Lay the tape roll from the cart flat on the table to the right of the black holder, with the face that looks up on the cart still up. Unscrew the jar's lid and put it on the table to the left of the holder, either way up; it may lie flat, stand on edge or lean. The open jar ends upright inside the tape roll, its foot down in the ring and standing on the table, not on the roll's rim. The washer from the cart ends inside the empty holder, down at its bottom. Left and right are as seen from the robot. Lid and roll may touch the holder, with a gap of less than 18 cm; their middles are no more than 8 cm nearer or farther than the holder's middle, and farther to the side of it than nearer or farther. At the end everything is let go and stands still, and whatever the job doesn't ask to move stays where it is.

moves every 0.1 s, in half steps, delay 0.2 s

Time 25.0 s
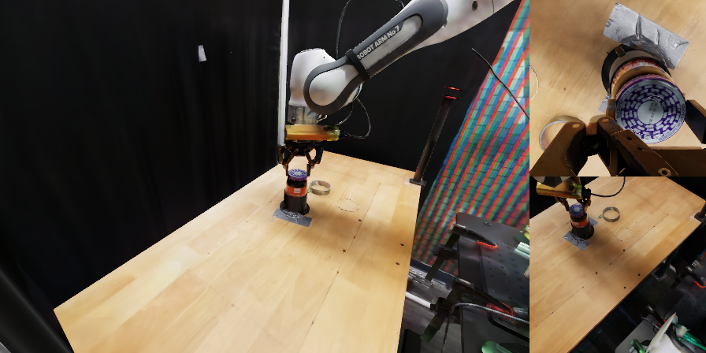C528 R527583403499600501400499499067e620466346

R499510504
R499510504
R499510502500488500490
R499510502500476500490
R499510502501434498490
R499510502501394498490
R501510503501368498490
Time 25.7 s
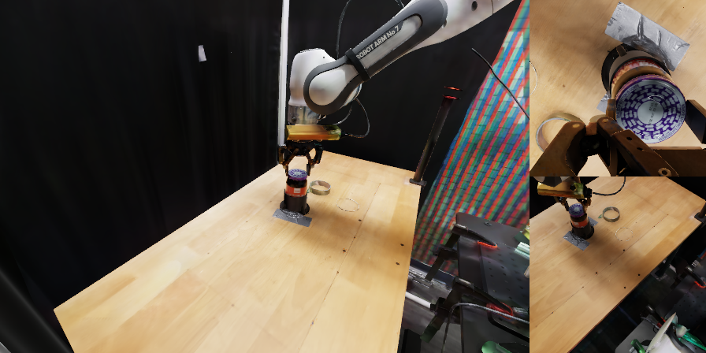C528 R527583403499600501400499491067e620466346

R499510502501354498490
R500510500503350499490
R500510500503348499490
R500510500503346499490
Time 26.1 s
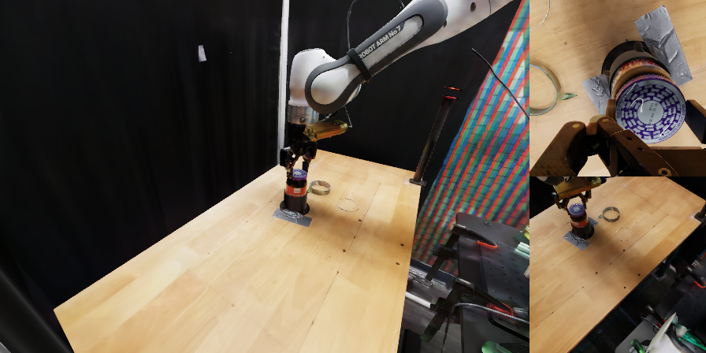C528 R527583404499600500426499432067e621467349

R500510500503346499490
R498510499503344499490
R498510499503344499490
R498508499503390499490
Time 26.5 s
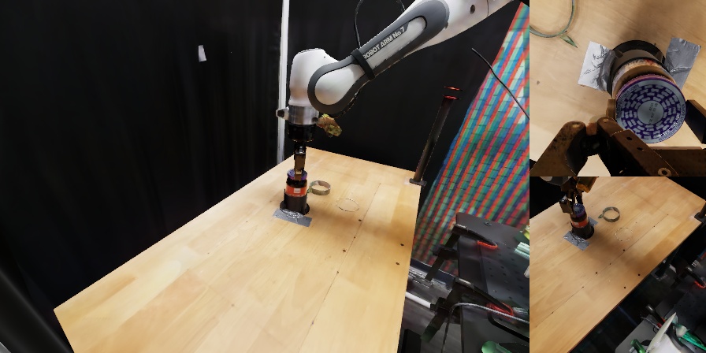C528 R528583404499600499496499400067e624467353

R498504499503438499490
R498472499503470499490
R498440499503484499490
R498440499503490497490
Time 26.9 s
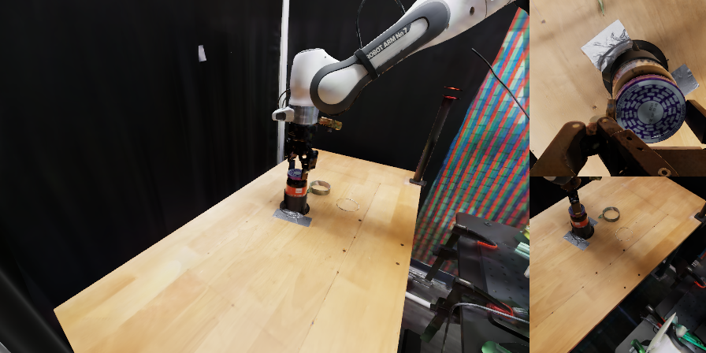C528 R527583404499600498547499412067e625467355

R502448501505494497490
R506462500505496497490
R511476499503496497490
R512482502503496497490
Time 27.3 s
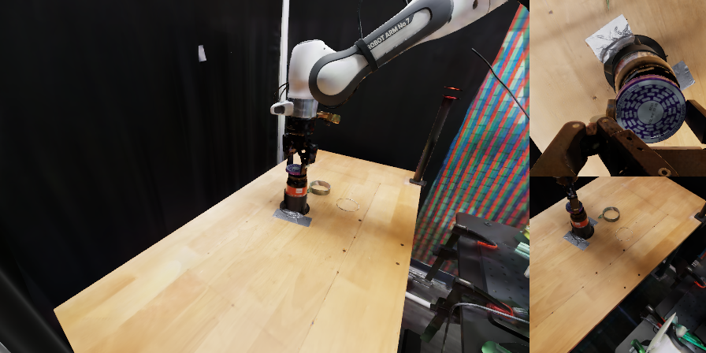C528 R526579403498600498550499414067e626466355

R512482502
R510482503
R510484503
R508490501
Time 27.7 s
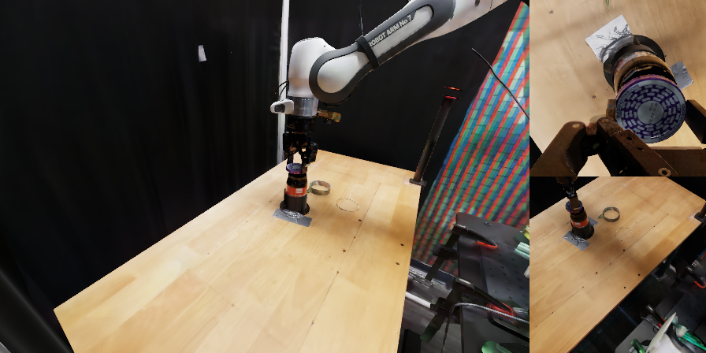C528 R526577403499600498551499414067e626465355

R506498500
R505504497
R503506497
R503504499
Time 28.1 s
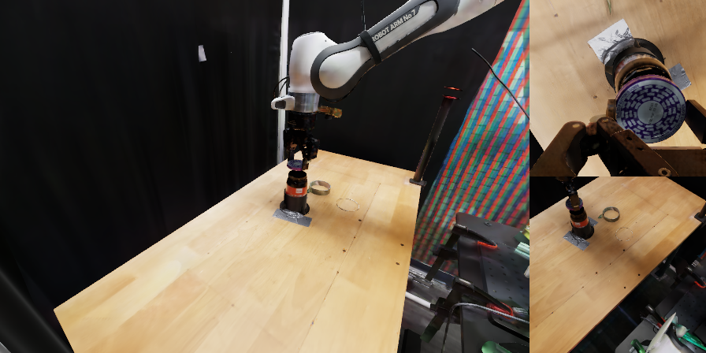C528 R527575404499600499552500415067e627465354

hold
hold
hold
hold
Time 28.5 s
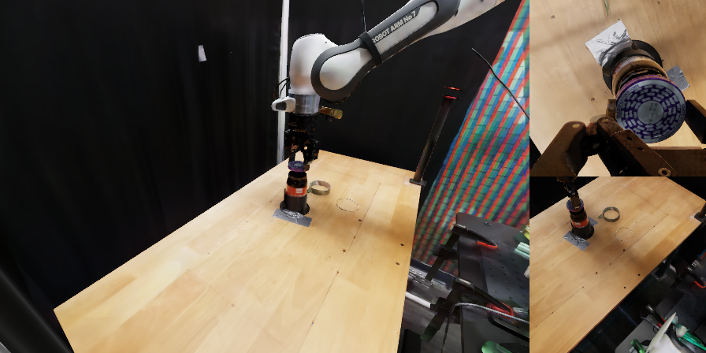C528 R528575403500600499552499415067e627464354

R481500475502512501490
R464500448502524501490
R455502433502530501490
R448502422502534501490
R444502419502536501490
R446502428502536501490
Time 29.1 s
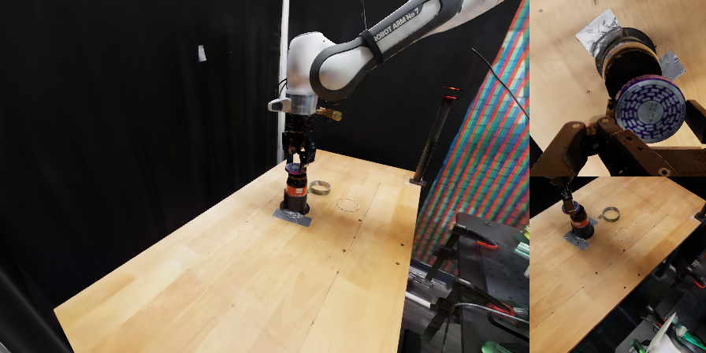C528 R524575397500600499544499410067e626464352

R445504430502540501490
R442508433502542501490
R445510444502538501490
R445530448503542499490
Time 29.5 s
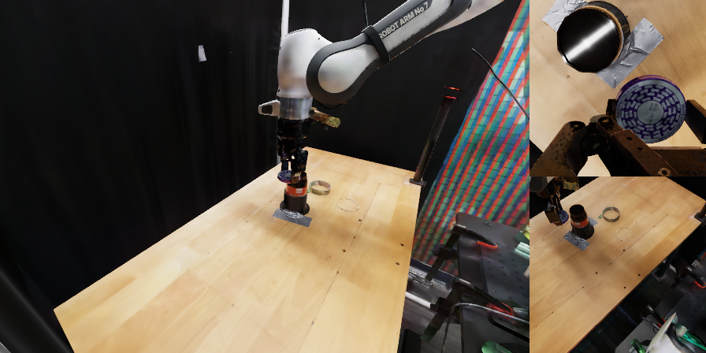C528 R518575384499600499527499404067e623465348

R446552453501546498490
R452580467501550498490
R458600480500550500490
R465592493500540500490
